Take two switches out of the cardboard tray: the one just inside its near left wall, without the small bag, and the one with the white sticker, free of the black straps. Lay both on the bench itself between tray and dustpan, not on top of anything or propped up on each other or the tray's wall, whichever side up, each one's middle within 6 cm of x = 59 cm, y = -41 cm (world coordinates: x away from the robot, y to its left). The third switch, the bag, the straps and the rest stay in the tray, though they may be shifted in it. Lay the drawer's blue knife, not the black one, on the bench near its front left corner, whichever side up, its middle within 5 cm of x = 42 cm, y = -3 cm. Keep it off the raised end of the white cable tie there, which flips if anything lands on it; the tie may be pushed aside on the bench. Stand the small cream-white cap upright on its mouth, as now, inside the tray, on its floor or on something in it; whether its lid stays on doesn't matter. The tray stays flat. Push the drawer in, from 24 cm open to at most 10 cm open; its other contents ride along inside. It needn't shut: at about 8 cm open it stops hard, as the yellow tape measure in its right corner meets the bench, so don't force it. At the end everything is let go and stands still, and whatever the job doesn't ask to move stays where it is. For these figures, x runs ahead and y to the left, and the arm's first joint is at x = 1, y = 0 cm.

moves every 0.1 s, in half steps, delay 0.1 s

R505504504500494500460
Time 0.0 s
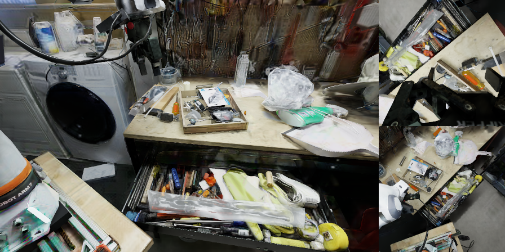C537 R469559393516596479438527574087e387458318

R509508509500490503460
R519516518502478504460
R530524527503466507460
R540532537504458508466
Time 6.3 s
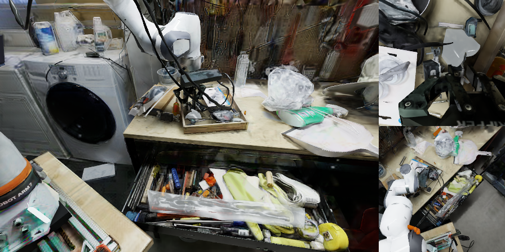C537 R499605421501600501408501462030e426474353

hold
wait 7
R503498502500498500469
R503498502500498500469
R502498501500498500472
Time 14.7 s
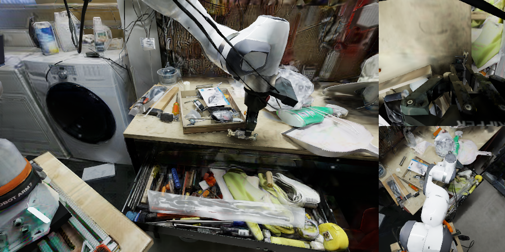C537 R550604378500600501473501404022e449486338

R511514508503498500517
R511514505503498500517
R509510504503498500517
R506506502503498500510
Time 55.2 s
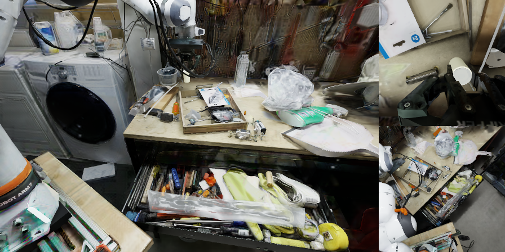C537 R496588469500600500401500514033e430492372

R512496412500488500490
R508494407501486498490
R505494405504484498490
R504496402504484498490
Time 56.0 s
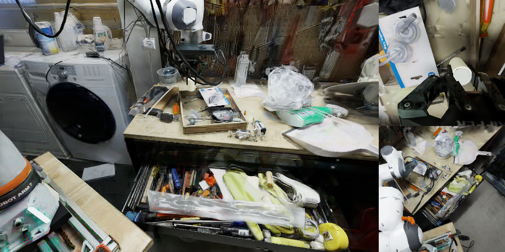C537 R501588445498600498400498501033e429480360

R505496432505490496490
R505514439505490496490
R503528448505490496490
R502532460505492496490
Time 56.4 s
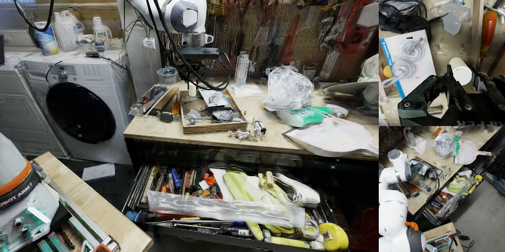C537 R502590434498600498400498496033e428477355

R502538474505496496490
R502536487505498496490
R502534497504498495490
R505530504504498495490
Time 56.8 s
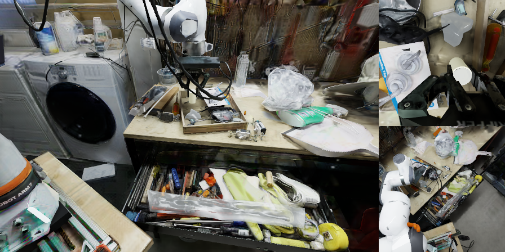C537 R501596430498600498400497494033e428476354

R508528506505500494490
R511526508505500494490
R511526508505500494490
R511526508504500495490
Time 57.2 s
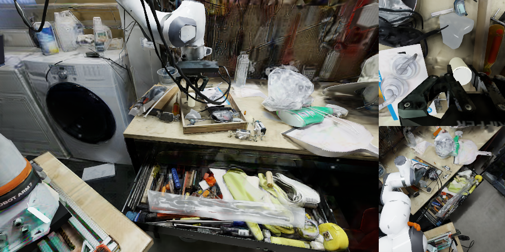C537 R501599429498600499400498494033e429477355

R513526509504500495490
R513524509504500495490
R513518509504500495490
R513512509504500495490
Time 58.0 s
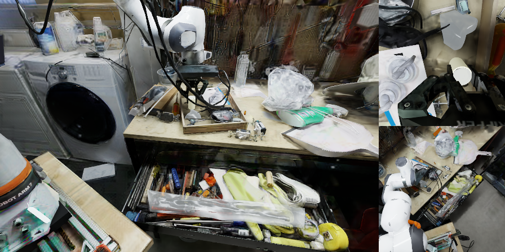C537 R502602430499600500400499494033e430478356

R506506502501500498521
R504502501501500498515
R503500500500500500505
hold
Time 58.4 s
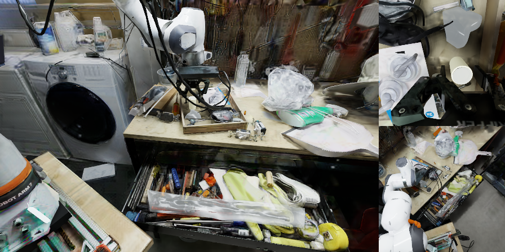C537 R502603431500600501400500494054e430478356

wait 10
R500482500
R500464500500498500500
R497428488503496500486
R492394474503494502486
R481410444503492502488
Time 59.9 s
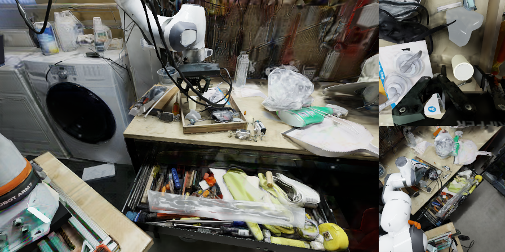C537 R504597431501600502400501492041e428476354

R471440420505494504500
R460474402505494504500
R459494416502496504500
R460500419503496502500
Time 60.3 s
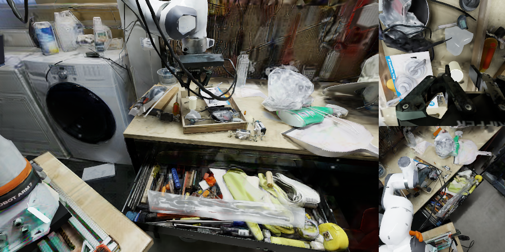C537 R502590419499600503401499489039e423470347

R463502419506496499500
R463502411508496499500
R470500426507498497500
R470498422507498497500
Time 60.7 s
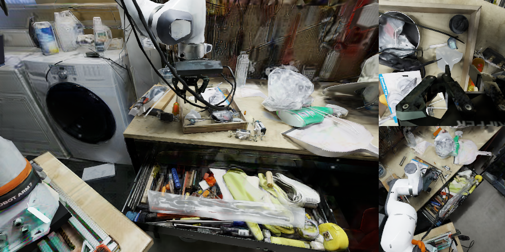C537 R499591408498600504401498486039e419467341

R469498421507496497500
R468498411507496497500
R473496428507496497500
R474496427508498496500
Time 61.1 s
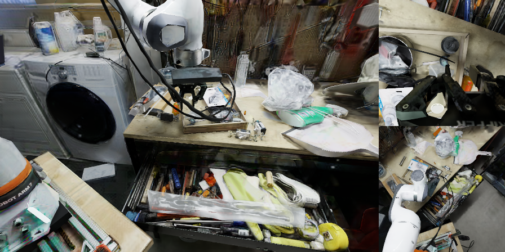C537 R496592396497600505401498484039e415464336

R472496423508496496500
R472500413508496496500
R476498428507498497500
R476498428508498496500
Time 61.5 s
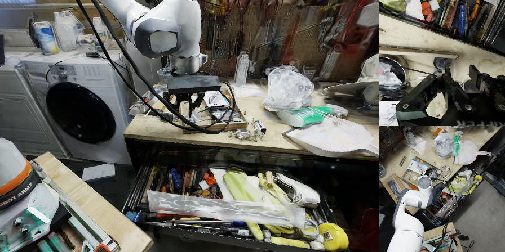C537 R493593384496600507402497482039e410461332

R475500425508496496500
R472504416508496496500
R478502432505496496500
R479518438506498495500
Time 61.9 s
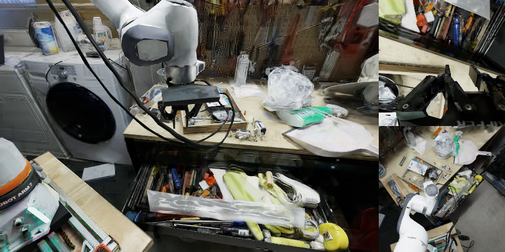C537 R491595372495600508402497480039e407460328

R479534443506496495500
R477550439508496496500
R482540453505498496500
R489554467
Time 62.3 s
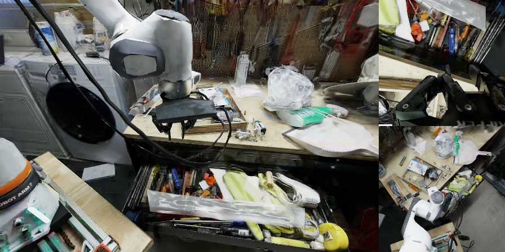C537 R487600364496599511403498477039e407460326

R495568486
R497588493
R500576497
R502582504
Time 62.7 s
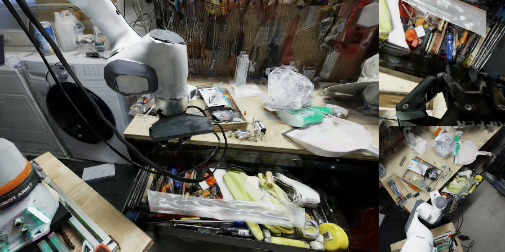C537 R486610361496599512403499478039e411461329

R503586512
R506594519
R507578517
R512576518
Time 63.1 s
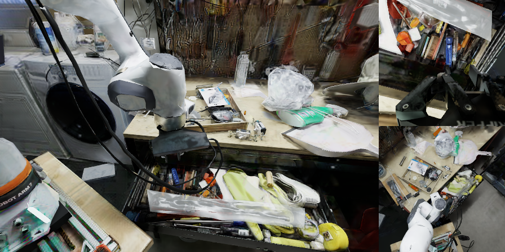C537 R484622361496599512403499478039e420465335

R514570518
R515564516
R515558513
R515550513
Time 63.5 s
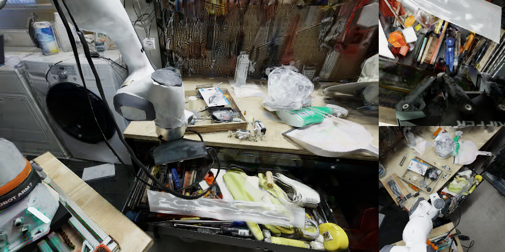C537 R484631363496599511403499477039e428470339

R516540512
R513532512
R513528512
R512524511
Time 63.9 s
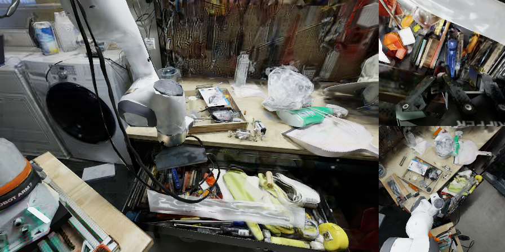C537 R484636363496599511403499477039e433474341

R512524511
R512524511
R512522511
R510516510
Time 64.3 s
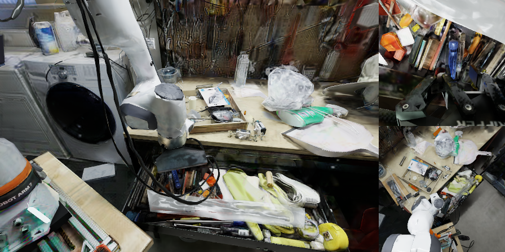C537 R484639363496599511403499477039e436476342

R510510510
R510506510
R510504510
R509504509
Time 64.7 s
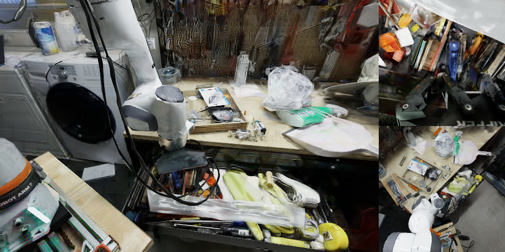C537 R485639364496599511403499477039e437477342

R508504506
R505504504
hold
hold
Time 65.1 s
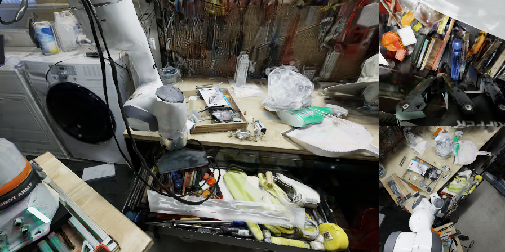C537 R486640365497599512403500478039e438477342

hold
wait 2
R497512500
R496524502497498500500
R496534502
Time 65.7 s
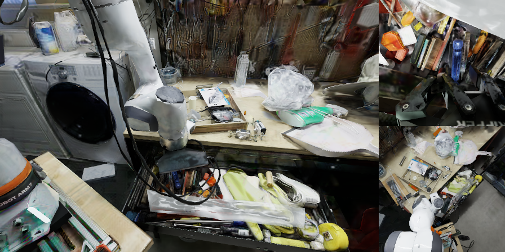C537 R485641365497599512403500478039e439478342

R498538503
R500530503
R500526503
R503522502
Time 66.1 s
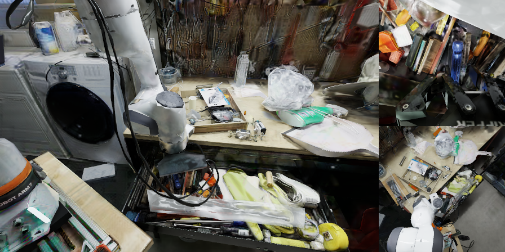C537 R485645365497599510403500477039e442481344

R503520502
R502516501
R502516501
R502518501
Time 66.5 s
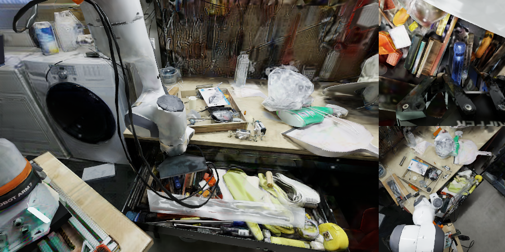C537 R485648365497599510403500477039e444483344

R502520501
R502516501
R500510500
R500506500
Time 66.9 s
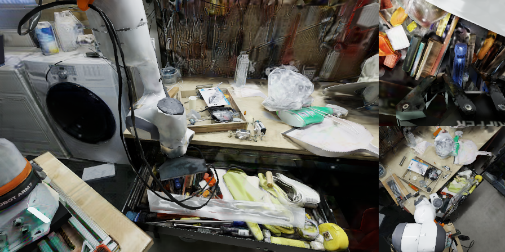C537 R485650365497599510403499477039e446485344

hold
hold
hold
R500500500500500500460
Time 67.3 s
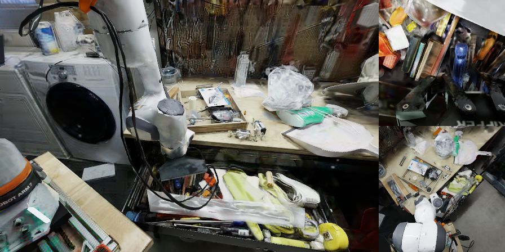C537 R485650366497599511403500477039e446485344

R500500500500500500460
R500500500500500500463
R500500500500500500473
R500500500500500500480
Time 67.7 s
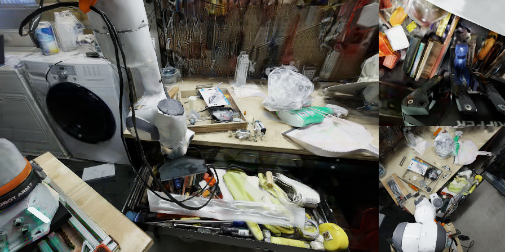C537 R485650366497599511403500477020e446485344

R500500500500500500480
R500500500500500500480
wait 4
R499484492
R497470483
R496432472
R493396465
R486386468
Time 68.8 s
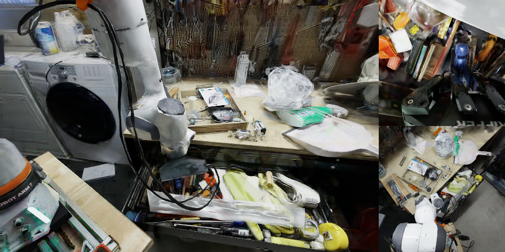C537 R486647363498599510403500477020e443482342

R485384477
R475414490
R469444495
R468468497
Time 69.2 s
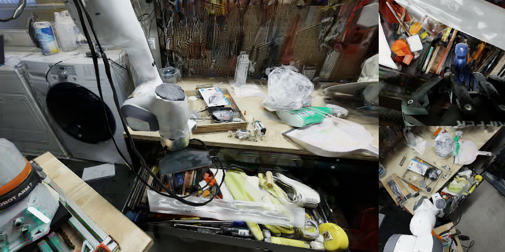C537 R488635360500599511403502476020e435474340

R472482497
R477486498
R483486500
R489486502
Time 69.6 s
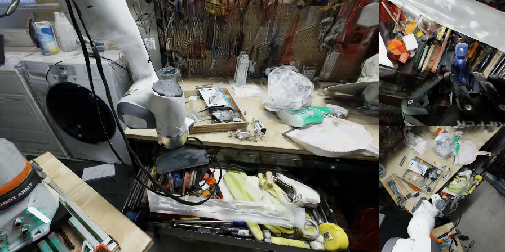C537 R485634360497599510403500477020e432472339

R494490501
R500494500
hold
hold
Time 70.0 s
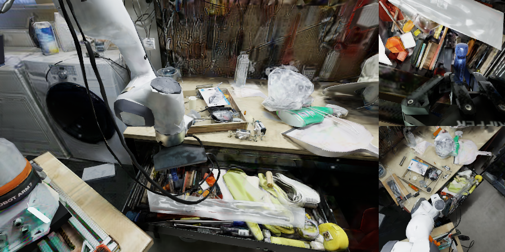C537 R484632360497599511403500477020e430471339

R502504501
R502504501
R502504501
R502504501
R502504501
R502504501
R502504501
R496488502500494500490
R492470501502490501490
R479428502506480502490
R467386501508472503490
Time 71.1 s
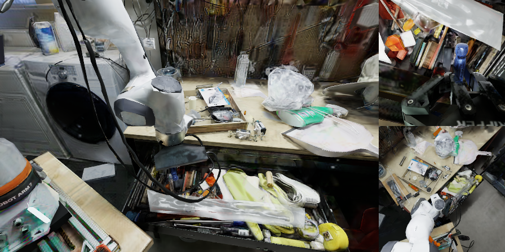C537 R483631360495599511404498473020e427469337

R457348498510466503490
R448326497510462503490
R456366496508472499490
R447382518510470500490
